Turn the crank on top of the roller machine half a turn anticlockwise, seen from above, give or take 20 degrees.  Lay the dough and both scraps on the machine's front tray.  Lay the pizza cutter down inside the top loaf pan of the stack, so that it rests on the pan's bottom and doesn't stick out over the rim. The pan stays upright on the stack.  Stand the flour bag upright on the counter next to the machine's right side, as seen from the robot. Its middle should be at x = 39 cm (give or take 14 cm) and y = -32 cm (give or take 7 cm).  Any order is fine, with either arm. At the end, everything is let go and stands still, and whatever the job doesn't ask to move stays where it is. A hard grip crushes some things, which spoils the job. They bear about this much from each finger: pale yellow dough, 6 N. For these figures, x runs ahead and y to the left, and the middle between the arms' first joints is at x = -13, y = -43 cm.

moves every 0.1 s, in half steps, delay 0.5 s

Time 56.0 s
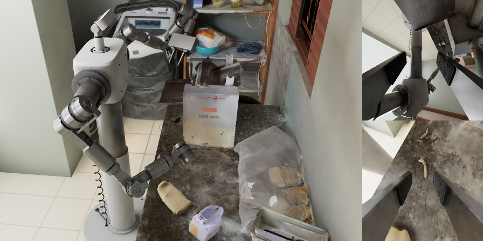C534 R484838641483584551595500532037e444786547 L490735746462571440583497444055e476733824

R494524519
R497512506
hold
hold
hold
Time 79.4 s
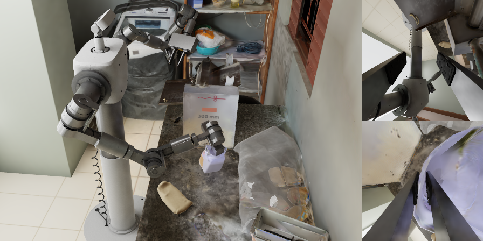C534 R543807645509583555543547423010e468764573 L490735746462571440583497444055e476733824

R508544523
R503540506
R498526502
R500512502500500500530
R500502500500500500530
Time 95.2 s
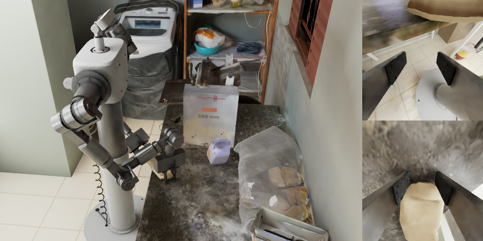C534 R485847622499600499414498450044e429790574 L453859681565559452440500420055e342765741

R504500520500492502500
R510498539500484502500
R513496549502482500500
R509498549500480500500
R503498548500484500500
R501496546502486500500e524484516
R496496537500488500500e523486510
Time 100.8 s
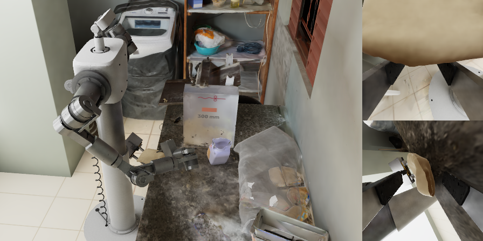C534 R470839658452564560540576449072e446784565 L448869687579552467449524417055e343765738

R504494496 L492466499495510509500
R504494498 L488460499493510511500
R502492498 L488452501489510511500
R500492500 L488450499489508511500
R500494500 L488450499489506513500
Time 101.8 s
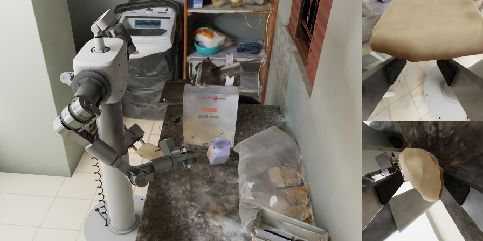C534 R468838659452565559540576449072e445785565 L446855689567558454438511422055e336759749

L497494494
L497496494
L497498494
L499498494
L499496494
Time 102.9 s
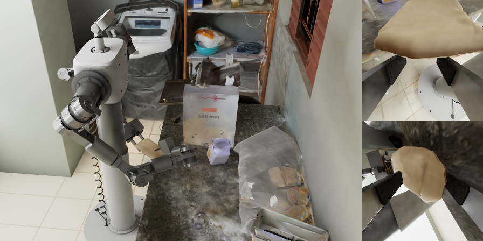C534 R468837659452565559540576449072e445785566 L444847690562560449436500423055e333754752

R492486539511494509500 L483496532495494492500
R490482555513492511500 L479494544495492490500
R487478572511496513500 L476492563493494491500
R485476582511500513500 L478490575493496491500
R483476584509506511500 L481486582495502490500
R483478584507512511500 L483484586497506492500
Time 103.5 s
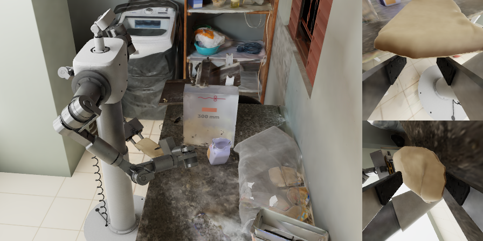C534 R467836663448561560539579453072e446783569 L443847692565557449438501422055e333754759

R480480581503516508500 L489482588499510494500e540468614
R480482579499520506500 L493480587500514496500e548462616
R482482574498524504500 L495478587502518496500
R479482571496526502500 L499474587502520496500
R477480565496528502500 L501472584502524498500
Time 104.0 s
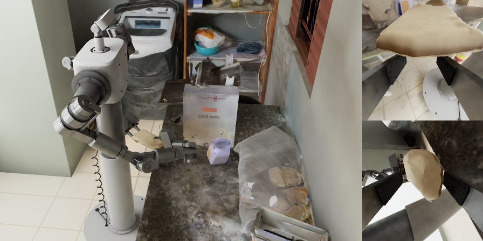C534 R464830682443549566530587461072e448779584 L438843711571547448440502420055e338749788

R474478561494530501500e445528496 L503468582502528500500
R470474555494530501500e445526492 L502462576502530498500
R465470550496530500500 L503460570502532498500
R458458537500528500500 L500452556500534500500
R452446525504524500500 L498442542496536498500
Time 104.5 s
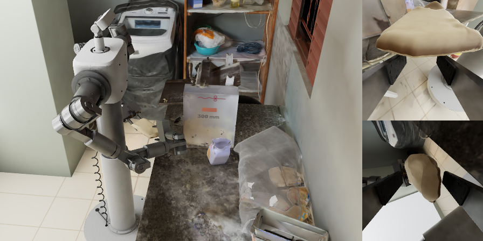C534 R459825703457548576516587454072e436783590 L436837734564545437429503430055e356738820

R453440509508516499500e448520479 L494440523494532499500e596438534
R455434497512510497500e463518472 L493442507492528499500e562448518
R464432486512504495500 L495440494492524499500
R468430481514502495500 L497440488492520501500
R480424480516498496500 L506434483490516501500
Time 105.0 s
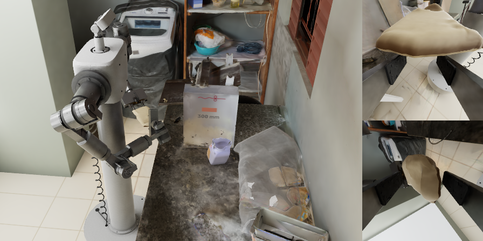C534 R450815716480550584502586449072e419789589 L437825753544544422412504453055e387719845

R492418477515496494500 L514430482488516501500
R519422490512498495500e541496492 L534432494492512501500
R539426504508498495500e567486507 L549436505494506499500
R560440520501500494500 L558446520
R570454533498502496500 L566458531502500500500
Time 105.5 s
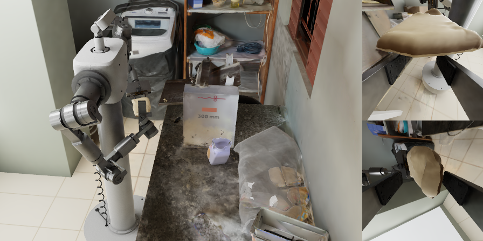C534 R439796715486540591501592460072e409793585 L438808753525537411404502474055e403706851

R575466540494506499500 L570466539504498500500
R575474544494508501500e580458534 L569472543506498497500
R575480548494510503500e577456526 L571478547508500497500
R579488548494512503500 L574482549510500497500
R575494548496514502500 L574490549512502497500e506510501
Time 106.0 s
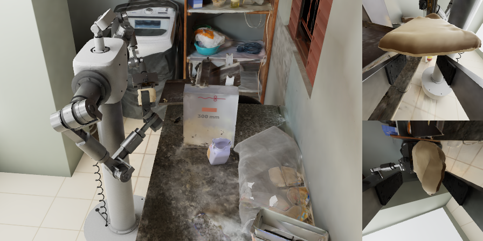C534 R448777715486534593505594466072e420790586 L450792754518532407402500481055e403698850

R574500549498516504500 L575492548514504497500e514516501
R570508549503518506500e549468505 L579494548515506492500
R567514545505522506500e561470488 L575500548517508492500
R554518537506522503500 L565504539517510494500
R543522530508520503500 L558508534517512494500
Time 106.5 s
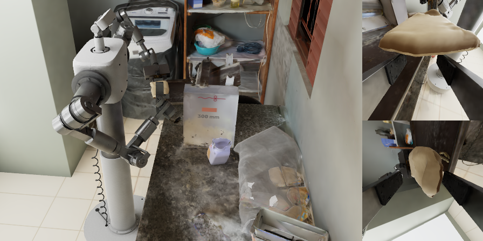C534 R469773728495540592500592460072e438779596 L468786767520539410402502480055e403696850

R526516519506516503500 L539506522512510495500
R513512509504510502500 L523504510508506495500
R509506505504506502500 L515502504504504498500
R504504504 L510500503502504498500
L504500504506502499500
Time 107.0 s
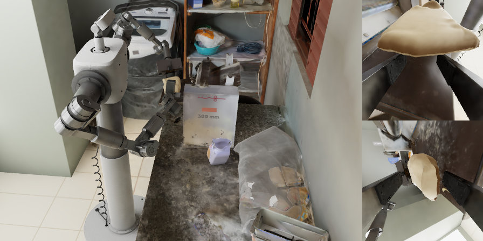C534 R487776739511536593488593465072e448773598 L488786780516552416401509487055e410700850

L503500506508500501500
L501498510510498501500
L502498516514498501500
L502500520516498500500
L502498520514498501500
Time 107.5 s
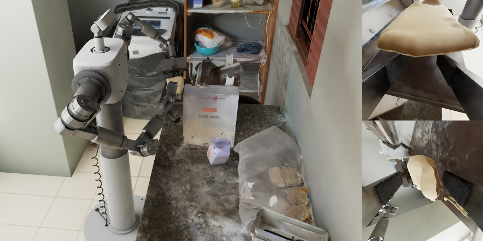C534 R490779741517533593484594469072e448773597 L492788783512557419401512493055e415701850

R500502498 L502490518510498499500
R500502496 L502484518
R498498484 L500476518
R497496474 L498470520
R498494466 L497462524
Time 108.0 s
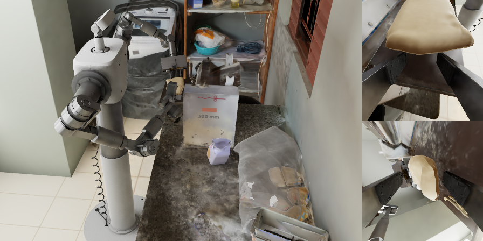C534 R490779741517533593484594469072e448773597 L492788787512567427401512494055e412700850

R496490462 L497456528
R498488458 L497460526
R497488454 L498466522
R495484450 L499476514e492510499
R492482447 L499486508e496512498
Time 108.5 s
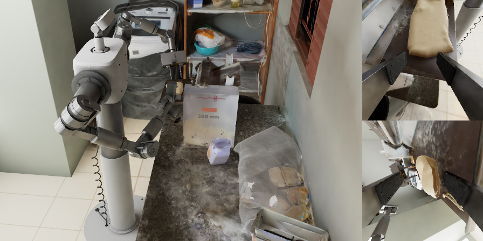C534 R490777738517533593485594469072e448774594 L492781792514569428401513493055e408699850

R493482454 L504492504
R494488462
R495492476
R499498488e512498481
R499500494e510498485
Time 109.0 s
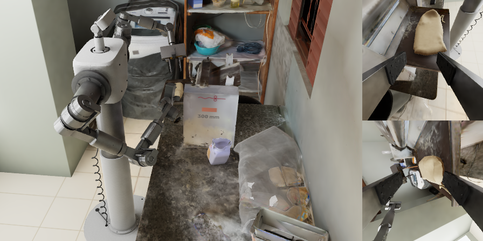C534 R488772726517532593484594470072e448778585 L492773798514569429401513493055e405699850

hold
hold
hold
hold
hold
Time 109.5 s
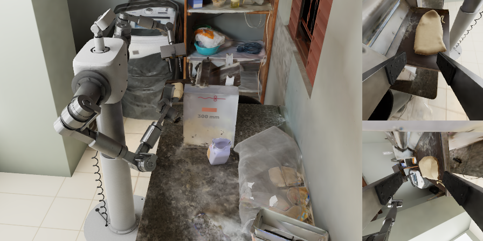C534 R487770719517533593483594470072e449780579 L492772798514568429401513493055e404700850

hold
hold
hold
hold
hold
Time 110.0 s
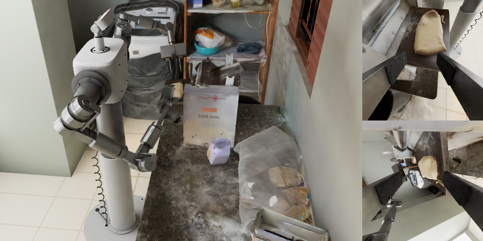C534 R486770719517533593484594470072e449780579 L492772798514568429401513493055e404700850

hold
hold
hold
hold
hold
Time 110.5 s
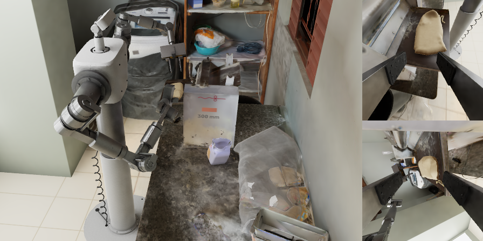C534 R486770719517533593484594470072e449780579 L492772798514568429401513493055e404700850

done
